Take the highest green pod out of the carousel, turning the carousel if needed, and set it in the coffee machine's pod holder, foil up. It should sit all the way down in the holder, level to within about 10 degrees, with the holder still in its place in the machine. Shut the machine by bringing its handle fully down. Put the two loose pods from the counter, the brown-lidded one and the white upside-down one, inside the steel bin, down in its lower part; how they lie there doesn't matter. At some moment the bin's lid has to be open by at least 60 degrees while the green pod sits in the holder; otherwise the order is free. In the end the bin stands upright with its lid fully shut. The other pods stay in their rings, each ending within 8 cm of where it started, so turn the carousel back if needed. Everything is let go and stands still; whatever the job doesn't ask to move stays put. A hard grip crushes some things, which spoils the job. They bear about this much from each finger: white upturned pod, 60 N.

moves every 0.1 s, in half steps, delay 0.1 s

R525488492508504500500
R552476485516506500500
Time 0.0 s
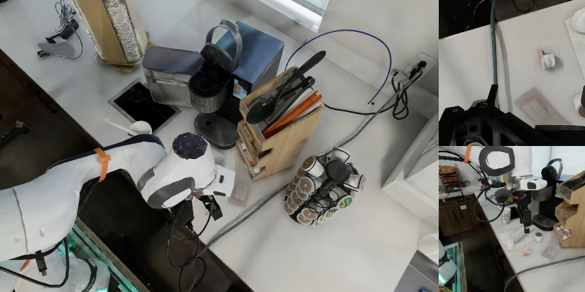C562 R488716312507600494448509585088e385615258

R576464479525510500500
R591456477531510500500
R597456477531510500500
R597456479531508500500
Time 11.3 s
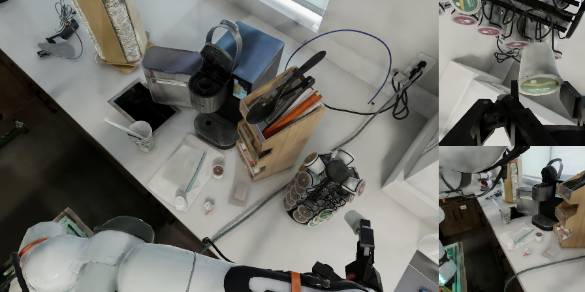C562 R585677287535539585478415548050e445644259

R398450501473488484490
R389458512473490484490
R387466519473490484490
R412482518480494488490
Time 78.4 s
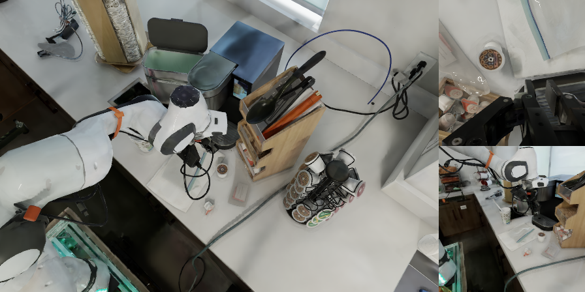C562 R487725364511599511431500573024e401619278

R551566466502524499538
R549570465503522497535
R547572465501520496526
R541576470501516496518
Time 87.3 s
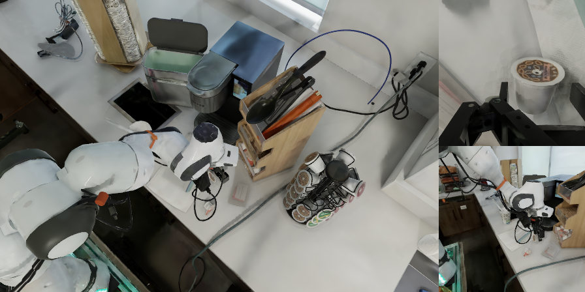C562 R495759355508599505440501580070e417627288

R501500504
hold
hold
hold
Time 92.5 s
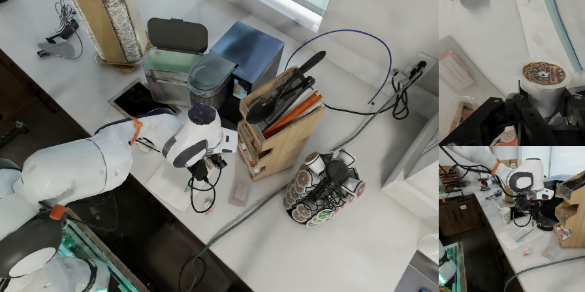C562 R489731359507599508435498576034e405620279

R402400577507470496490
R405402576507470496490
R407402574505470495490
R411402575505470497490
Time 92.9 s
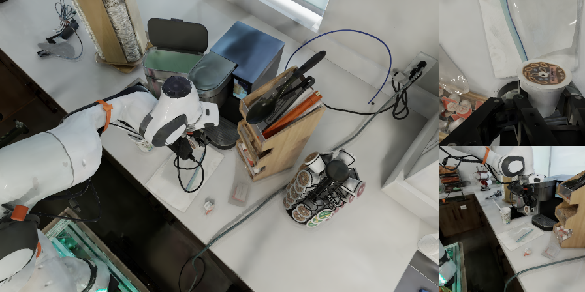C562 R474716372507599513424497564034e396617276

R413402576507470498490
R418408581507470498490
R423412587507472498490
R435430586505476497490
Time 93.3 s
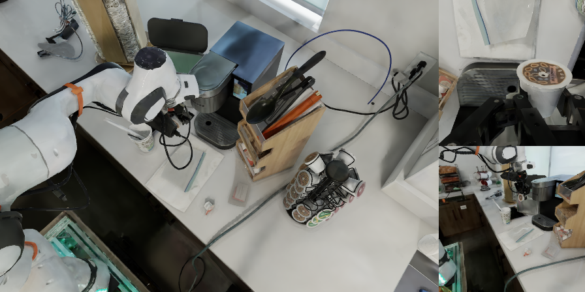C562 R462703383506598517415496553034e392617274

R448446583505478497490
R462460579504482499490
R473474586502482499490
R479482594502484499490
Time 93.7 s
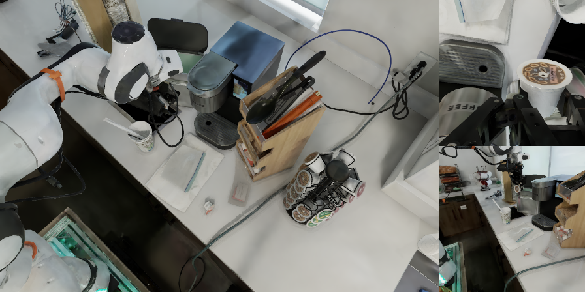C562 R451693395505598521409496541034e392617277

R482488599502484499490
R487494602502486499490
R492498606501486498490
R497502605501488496490
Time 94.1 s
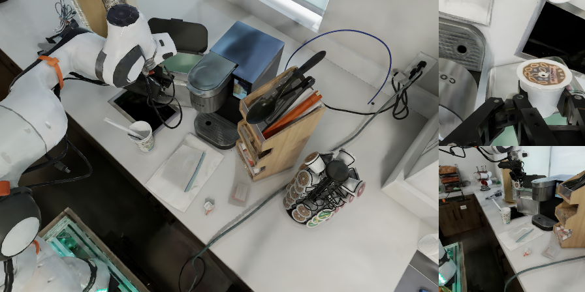C562 R446690408502597524406494533034e396619283

R502506608500488494490
R506512609500490494490
R508514610500490494490
R507516612500492494490
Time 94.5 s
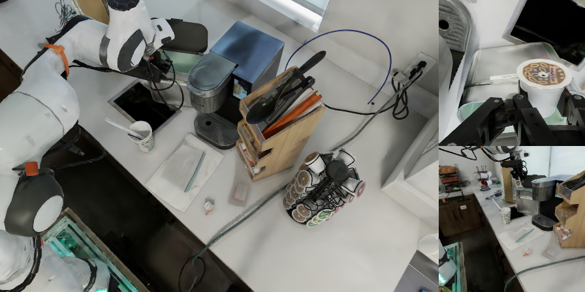C562 R443690422500597525404494526034e401624293

R509516614500492494490
R507516614500492494490
R509526612499494496490
R509536612499494496490
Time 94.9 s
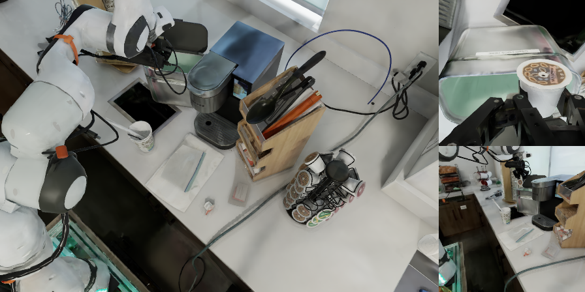C562 R442691436499597526402494520034e406631304

R512540601498496493490
R517560583495498495490
R519576567493498494490
R521592551491500494490
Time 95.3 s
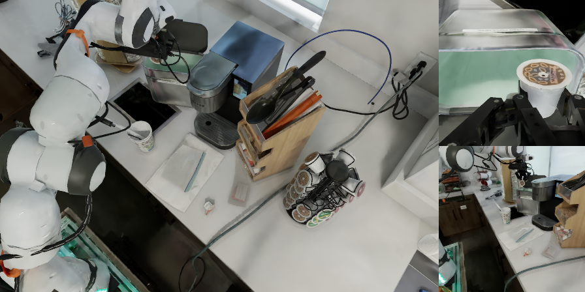C562 R441697446497597524402493517034e409641315

R523600539491502494490
R521604530489502493490
R518604526488502492490
R517602523486500492490
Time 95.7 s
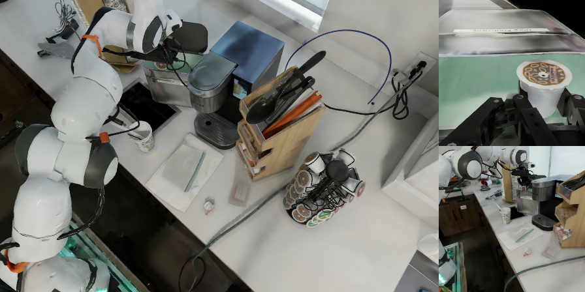C562 R443710449495598521402492517034e411648321

R515604521484500491490
R515604521486500492490
R515604523488500491490
R513578520490500489490
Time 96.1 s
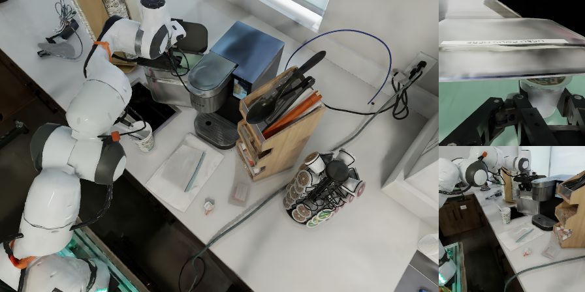C562 R443724450493599514402491517034e413657326

R512570518492500490490
R510562517495500488490
R510560515495500488490
R511550513497500487490
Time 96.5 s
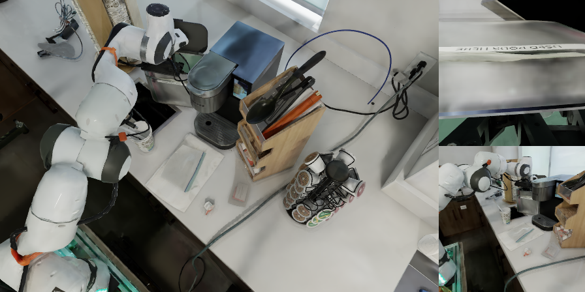C562 R443734451492599510402490518034e413664330

R511548513497500487490
R511542513499500487490
R512540516500500485490
R512538518502500486490
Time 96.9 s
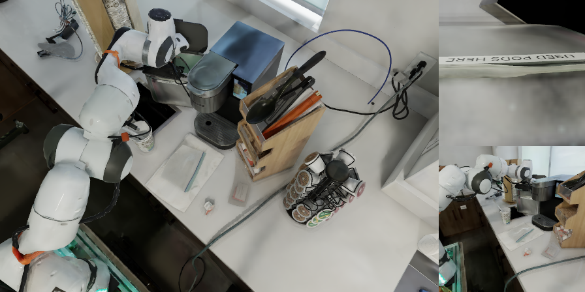C562 R443738451492599509402490518034e414666331

R512538518502500486490
R510538517502500486490
R510538515500500485490
R511534513500500485490
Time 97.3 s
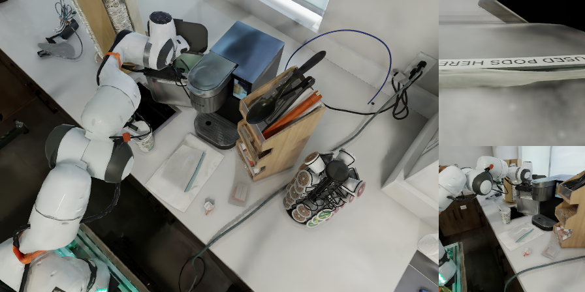C562 R443742452492599509402490518034e414667331

R511528513500500485490
R513522514502500486490
R513518514502500486490
R513518514502500486490
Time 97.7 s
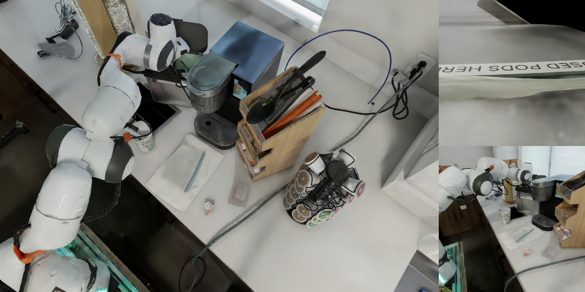C562 R443743452492599509402490518034e414668331

R511518513502500486490
R508516510501502490490
R502512507500502494490
R501506502
